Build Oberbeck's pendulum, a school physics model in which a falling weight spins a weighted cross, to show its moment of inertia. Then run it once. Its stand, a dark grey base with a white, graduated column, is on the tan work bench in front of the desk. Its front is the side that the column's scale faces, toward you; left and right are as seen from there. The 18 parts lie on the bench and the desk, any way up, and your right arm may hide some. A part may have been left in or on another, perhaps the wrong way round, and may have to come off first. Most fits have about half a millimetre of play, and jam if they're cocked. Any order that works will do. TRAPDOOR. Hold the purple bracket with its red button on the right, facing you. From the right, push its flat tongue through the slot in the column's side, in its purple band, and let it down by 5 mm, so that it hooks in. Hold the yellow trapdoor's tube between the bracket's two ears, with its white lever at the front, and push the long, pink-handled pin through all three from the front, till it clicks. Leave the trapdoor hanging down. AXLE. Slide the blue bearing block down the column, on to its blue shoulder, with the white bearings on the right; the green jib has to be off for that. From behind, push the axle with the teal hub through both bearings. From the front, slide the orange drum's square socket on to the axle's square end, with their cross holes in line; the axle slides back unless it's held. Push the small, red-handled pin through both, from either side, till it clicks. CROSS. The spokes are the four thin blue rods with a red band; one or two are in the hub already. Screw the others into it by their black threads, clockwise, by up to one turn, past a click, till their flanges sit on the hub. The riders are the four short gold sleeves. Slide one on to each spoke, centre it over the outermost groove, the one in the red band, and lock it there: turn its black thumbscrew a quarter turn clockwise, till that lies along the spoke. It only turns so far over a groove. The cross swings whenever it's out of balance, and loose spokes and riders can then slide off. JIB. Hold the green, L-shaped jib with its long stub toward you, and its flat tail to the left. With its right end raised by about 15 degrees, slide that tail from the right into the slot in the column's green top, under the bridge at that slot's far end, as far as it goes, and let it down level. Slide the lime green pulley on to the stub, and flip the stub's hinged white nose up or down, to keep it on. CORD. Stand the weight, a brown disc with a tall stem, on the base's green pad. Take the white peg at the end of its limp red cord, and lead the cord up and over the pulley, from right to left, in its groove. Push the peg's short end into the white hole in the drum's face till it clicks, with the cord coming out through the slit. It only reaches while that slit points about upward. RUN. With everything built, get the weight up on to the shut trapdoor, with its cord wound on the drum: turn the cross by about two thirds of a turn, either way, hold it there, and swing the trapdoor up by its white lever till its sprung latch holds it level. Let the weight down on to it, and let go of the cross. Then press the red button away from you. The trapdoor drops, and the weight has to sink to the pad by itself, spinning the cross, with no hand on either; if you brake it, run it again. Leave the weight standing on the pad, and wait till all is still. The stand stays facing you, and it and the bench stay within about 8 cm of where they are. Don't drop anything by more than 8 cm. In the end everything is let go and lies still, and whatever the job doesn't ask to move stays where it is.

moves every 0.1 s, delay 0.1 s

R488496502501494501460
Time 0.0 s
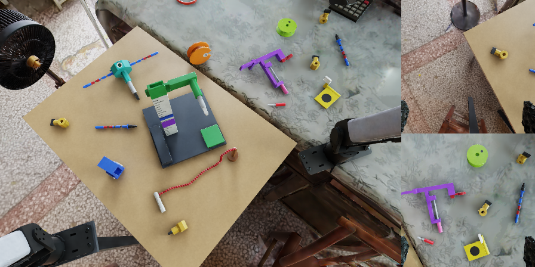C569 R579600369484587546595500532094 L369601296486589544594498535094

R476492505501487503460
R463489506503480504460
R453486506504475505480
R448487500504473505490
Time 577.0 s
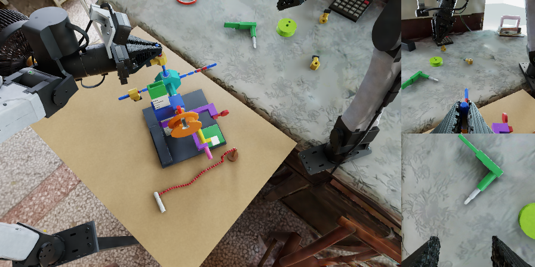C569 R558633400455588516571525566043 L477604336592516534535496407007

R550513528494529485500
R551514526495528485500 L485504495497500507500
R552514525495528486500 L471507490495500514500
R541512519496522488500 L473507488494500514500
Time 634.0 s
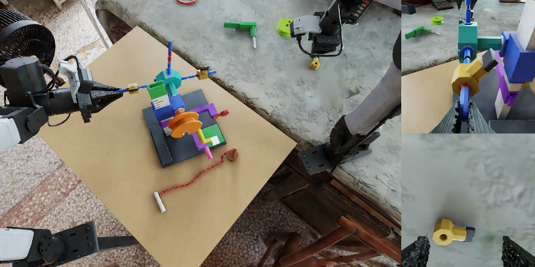C569 R583657381494599511502489599060 L449631326590527533535498406008

R507520480487500499500 L502514500498500502500
R507520479487500499500 L502513500497500502500
R507519479487500499500 L503513500497500502500
R506516480488500500500 L503512499497499502500
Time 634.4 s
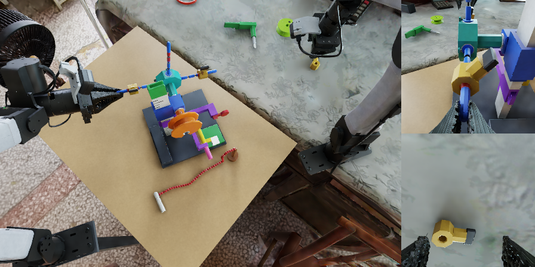C569 R583660380494600507502493600060 L449632326590527533535498406008

R504509483491500500500 L503512499498499502500
R502503488494500500500 L502512499498499502500
R500501491496500500500 L502512499498499502500
R500500495 L503512499497499502500
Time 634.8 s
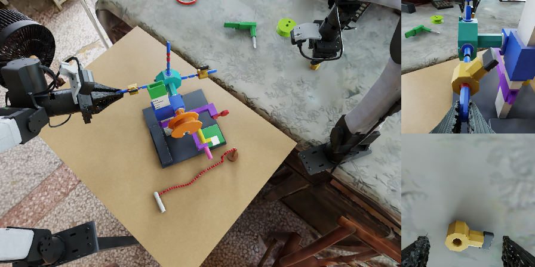C569 R585662377495600501502500600060 L449632326590527533535498406008

R500500498 L503511499497499502500
L503511500497499502500
L502511500498499502500
L503511500498500502500
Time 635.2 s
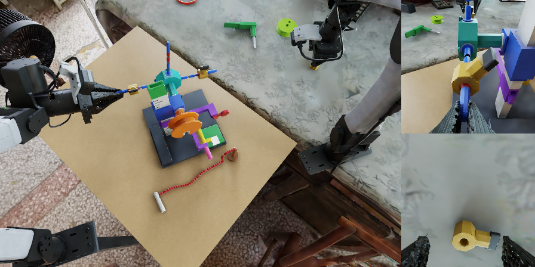C569 R585663376495600499502501600060 L449632326590527533535498406008

L503511499498500502500
L503511500497499502500
R499508504502500500500 L500507500498499501500
R499517506503501500500 L497503500
R498524505503501500500 L497503500
R497526506503501500500 L497503500
R498517510505501500500 L499503499
R499509512507501500500 L499503498
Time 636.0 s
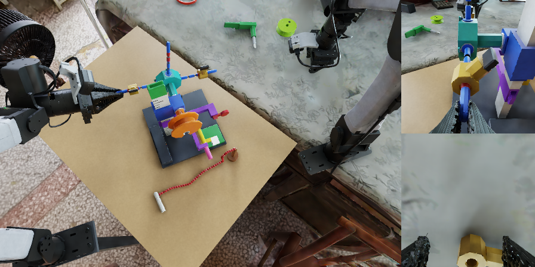C569 R585670374495600496502504600060 L449632326590527533535498406008

R503504513507502500500 L499503499
R506502512505502500500 L499503499
R509500511505508500500 L499503499
R510500508504514500500 L499502499
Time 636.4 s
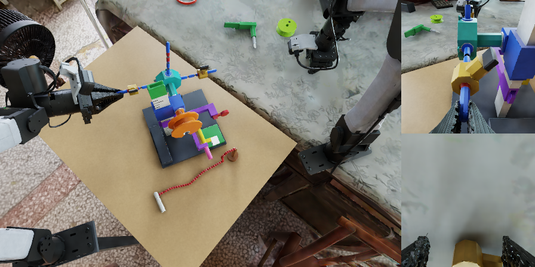C569 R586671375495600498504502600060 L449632325590528533535498406008

R511499507504518500500
R512499505504520500500
R513499503504522500500
R512498502504522500500
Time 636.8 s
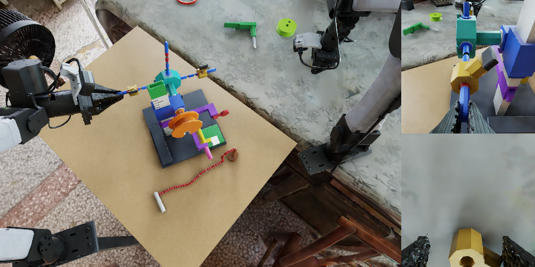C569 R590672375495600498520503598060 L449633325590529532535497406008

R509497500505522499500
R508495499506522499500
R506494496506522499500
R505495493505523499500
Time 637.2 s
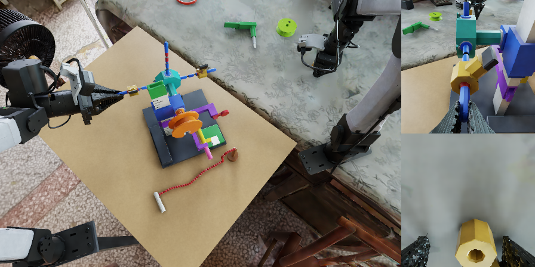C569 R593673372495600498538503593060 L449633325590529532535496406008

R502495491504522499500 L502498501501500499500
R501496490503522499500 L503497501502501499500
R505491499503516499500 L503497501
R509486509504511499500 L502497502
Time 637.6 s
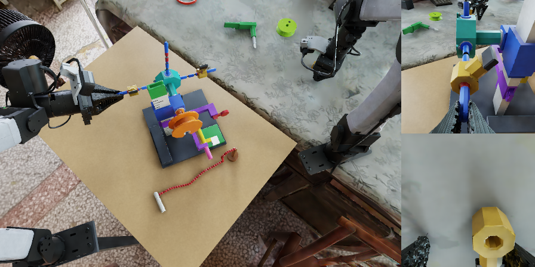C569 R593673368495600499553504585060 L449633325590529532535496406008

R509485512504507499500 L501497502
R508485512508505504500 L501497502
R506486510512504509500 L501497502
R504487508515503514500 L502497502
